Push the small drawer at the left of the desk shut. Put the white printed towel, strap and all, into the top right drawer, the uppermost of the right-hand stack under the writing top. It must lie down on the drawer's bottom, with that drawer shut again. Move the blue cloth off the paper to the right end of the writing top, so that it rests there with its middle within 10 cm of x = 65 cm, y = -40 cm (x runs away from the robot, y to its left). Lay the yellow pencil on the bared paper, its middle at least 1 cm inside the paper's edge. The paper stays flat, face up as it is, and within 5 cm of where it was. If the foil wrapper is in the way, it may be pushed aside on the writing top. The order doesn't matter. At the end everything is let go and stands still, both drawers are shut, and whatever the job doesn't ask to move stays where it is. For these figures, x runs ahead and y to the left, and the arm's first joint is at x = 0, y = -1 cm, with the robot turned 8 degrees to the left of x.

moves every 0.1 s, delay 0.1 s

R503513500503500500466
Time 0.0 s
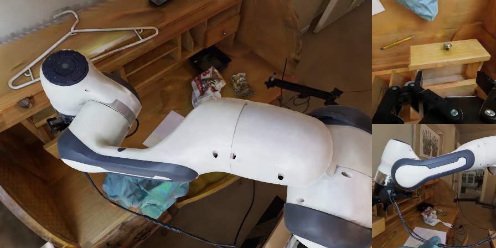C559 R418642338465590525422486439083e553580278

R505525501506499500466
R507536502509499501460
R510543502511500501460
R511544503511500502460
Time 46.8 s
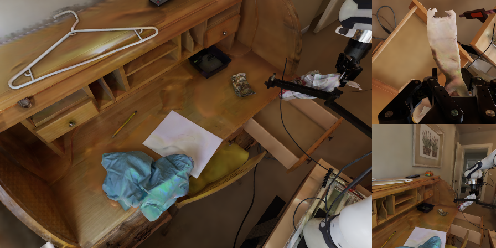C559 R653671399495595468486468406040e621564314

R521511476499503503490
R518516478500503504490
R513521481501502504490
R505531486502501505490
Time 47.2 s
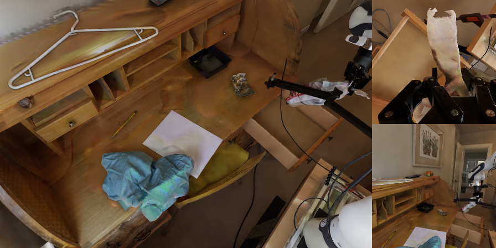C559 R659675393492594468483467407040e623564313

R499539490502500506490
R496540493502500506490
R496545496502499505490
R497548498503499505490
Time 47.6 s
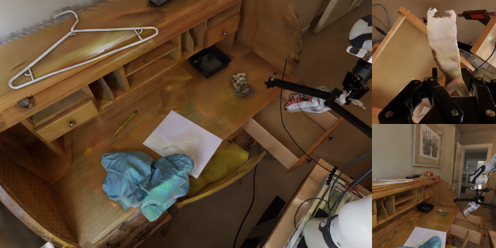C559 R659686389487595470483468407040e624565314

R497551499503499506490
R497541500502499505490
R497541500503499506490
R497542502504500506490
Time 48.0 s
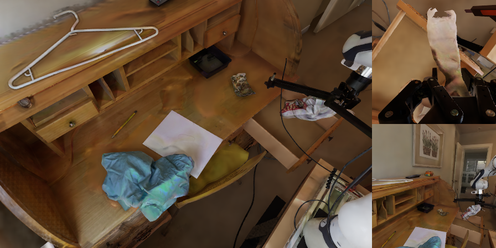C559 R659701388483595473484471406040e625569319

R496547502504500507490
R497540501503499505490
R496542502503499506490
R494544505504499506490
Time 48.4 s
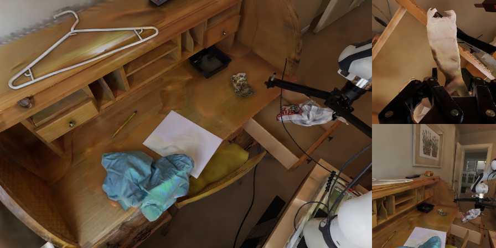C559 R658712387478595477484473405040e627573323

R492548506505499507490
R494540505503499506490
R491541508502499505490
R487542512501499504490
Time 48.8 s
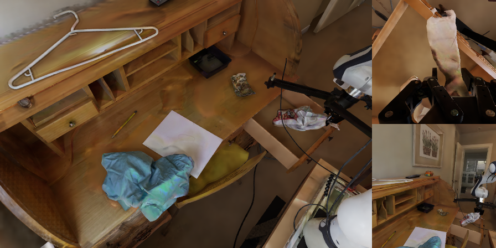C559 R656722387474594480484475404040e629578327

R484546518501498504490
R486542517501498503490
R484547520500498503490
R482550522499498502490
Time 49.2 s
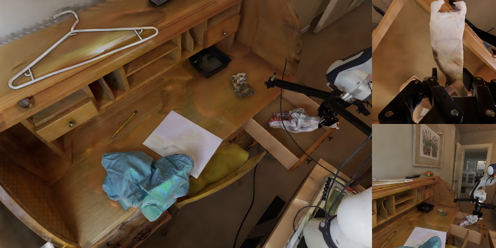C559 R653730390472594481484476404040e630583331

R482547521499498502490
R481545523498498501490
R481541525497498500490
R483533524497499500490
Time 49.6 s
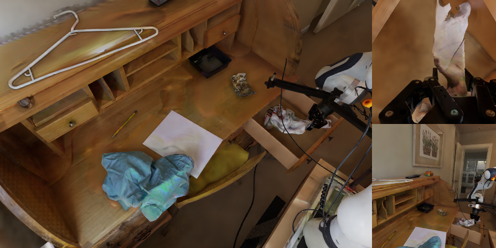C559 R647743394472594479487474404038e629592337

R485528522497500499490
R489520516
R493513511
R496508508498500500525
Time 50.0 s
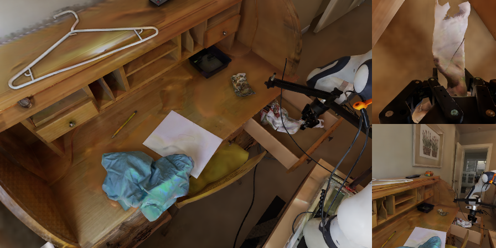C559 R644747398473594478487474404038e628597339

R497506506498500501525
R497505505498500501526
R497506504498500501520
R497506503498500501512
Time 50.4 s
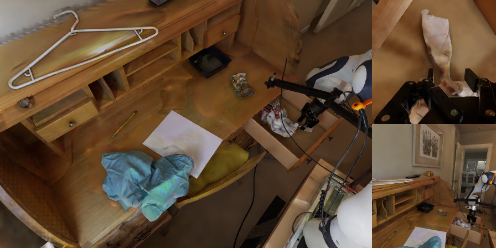C559 R644748399472594478487474404062e628599340

R498505502
R498503501
hold
hold
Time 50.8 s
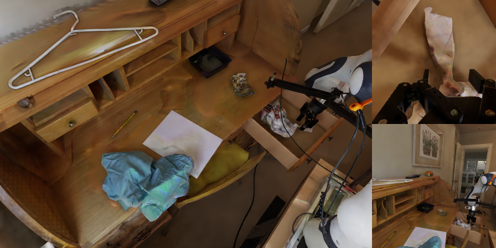C559 R644749399472593477487472405064e628600341

hold
R500498499
R501498498
R501499498
R502487497
R502475496
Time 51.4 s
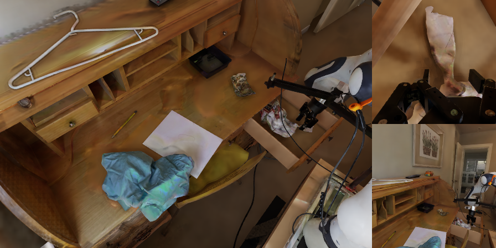C559 R644749399472593477487472405064e628600340

R504456493
R505439490500500499500
R508428483501500498500
R509422477501500497500
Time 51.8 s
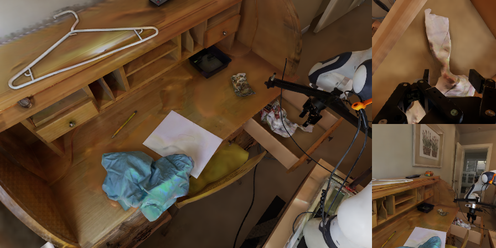C559 R646738401472593478486473405064e627593337

R511422469502499496500
R513424465502499496500
R508445468501499497500
R502466473
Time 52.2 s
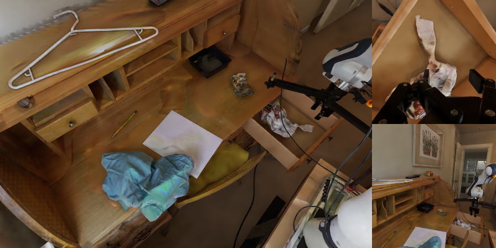C559 R651715396474595480485476404064e626579328

R498485479
R497496484
R498500487
R500499490
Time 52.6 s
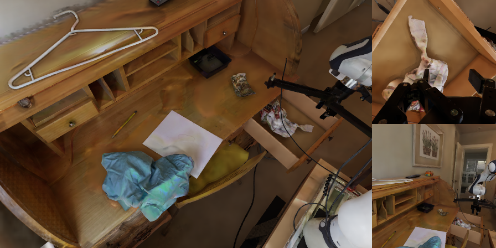C559 R650714393474594479486475404064e625575325

R501497494
R502496497
R501496500
R500498501
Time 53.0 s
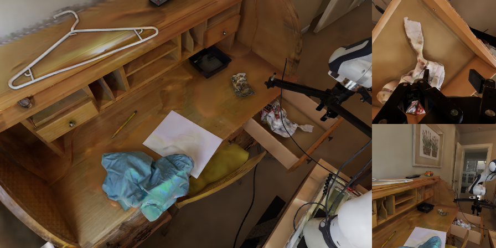C559 R650713391476595479486475404064e625574324

hold
hold
R500502501
R500502501
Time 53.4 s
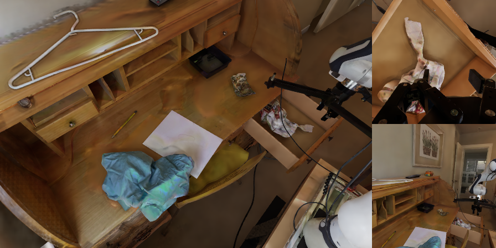C559 R650713391476595479486476404064e625573323

R500502501
R500502501
R500502501
R501502501
R501502501
R501502501
R514501494500501497481
R528501486499502494481
R539500479498502491483
R534498480498502493493
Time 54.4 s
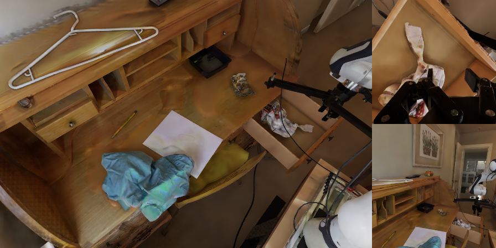C559 R656714389480596479484476404045e625573323

R533499479499502493482
R534500478500503493482
R538501474500503492482
R530500478500502494488
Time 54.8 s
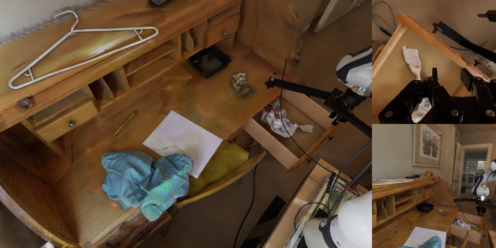C559 R667715383487597478480476405031e627573323

R529504478500502494478
R529508478501503495481
R531512477502503494483
R532520476502503496484
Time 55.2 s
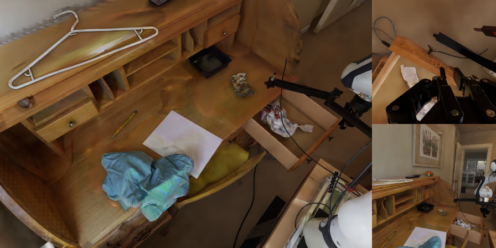C559 R675718378493598479475478406008e628573323

R532528476503503497492
R528530480503502498493
R523537484504502500500
R517542488506502503500
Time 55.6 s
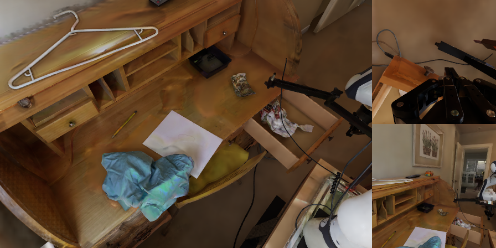C559 R684725370496598481470481406000e632576324

R514547490507502504500
R510536493505501504500
R507537494506501505500
R504539497507501507500
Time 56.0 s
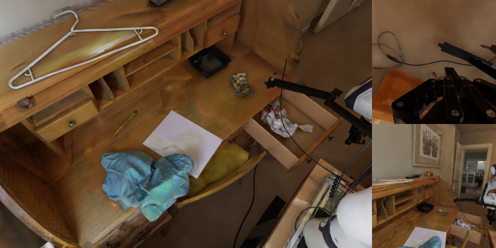C559 R687737366494599486468485407000e638581327

R503542499509502508500
R500545498511503511500
R496545499513505514500
R488537501514506519500
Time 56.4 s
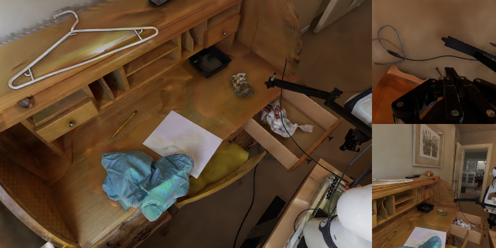C559 R684750364482598496464490407000e650588326

R482528504515507521500
R476514507515507523500
R469503510515507525500
R466494511514506524500
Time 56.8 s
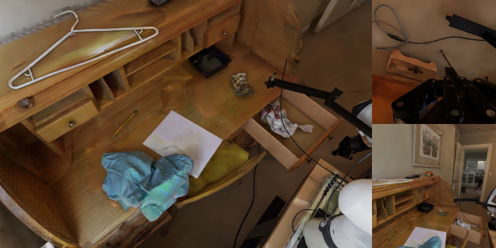C559 R676755363462592510458493409000e662591320

R466488512513505523500
R473490516510503516500
R478494518507501510500e514506490
R481498521505500506500e508507496
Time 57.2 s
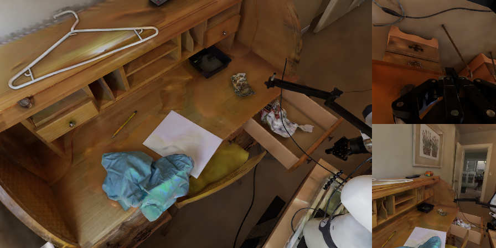C559 R670752365451585518455493411000e668592316

R481500521504499504500
R485502520502499502500
R488503519
R486504524501501502500
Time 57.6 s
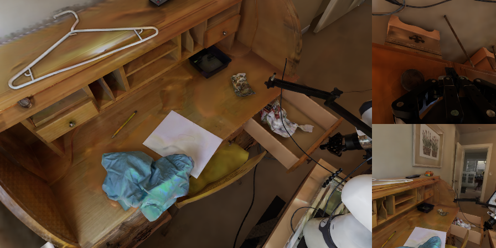C559 R664751370449584519457495410000e668592315

R481505530502501502500
R473505539502502503500
R467505546503502504500
R467505546503502504500e496518516
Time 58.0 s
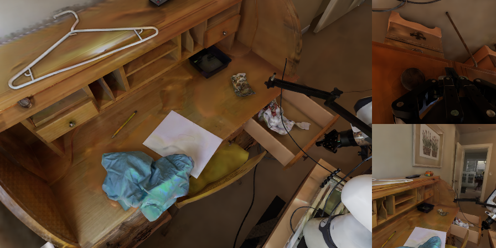C559 R659751376448583520457495410000e667593317

R466505547503502505500
R466505547503503505500
R468505545503503505500
R467505546503503505500
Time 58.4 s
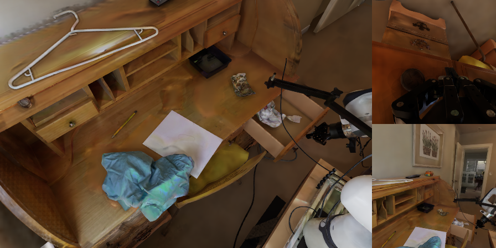C559 R649751387446581522456495410000e666597321

R466505548503503505500
R467505547503503504500
R466505548503503504500
R466505549503503505500
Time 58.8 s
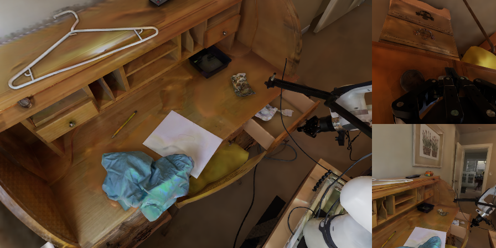C559 R641751397444579524456496410000e664600325

R467505547503503505500
R467505548503503505500
R466505548503503505500
R468505547503503505500
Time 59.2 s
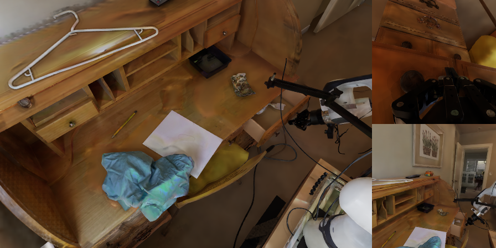C559 R632751408442577526455496411000e660604329

R467505548503503505500
R469505546503503504500
R471505543503503504500
R479505534502503503500
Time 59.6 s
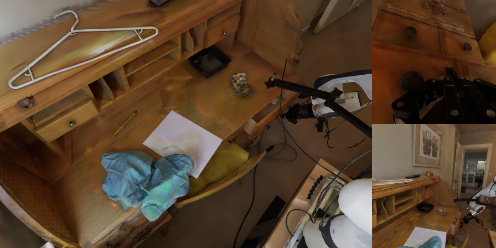C559 R622751419440575528455497411000e657609333

R483505530502503503500
R486505527502503503500
R487505525502503503500
R488505523502503503500
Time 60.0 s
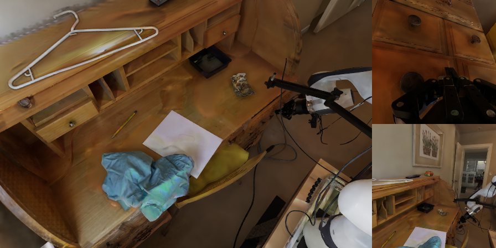C559 R619751423439574529454497411000e655611335

R488505522502502503500
R489505520502502503500
R490505519501502502500
R490505519501502502500
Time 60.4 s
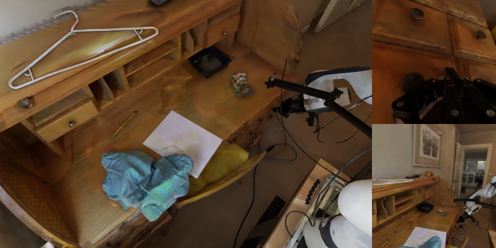C559 R617751427439573530453497412000e654613336

R490505518501502502500
R492505516
R494505513
R495505511
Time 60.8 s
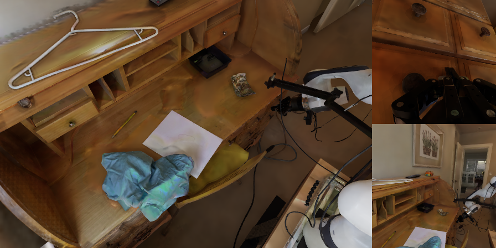C559 R615752428439573530453497412000e653614337

R496504510
R496504509
R496504509
R496504508
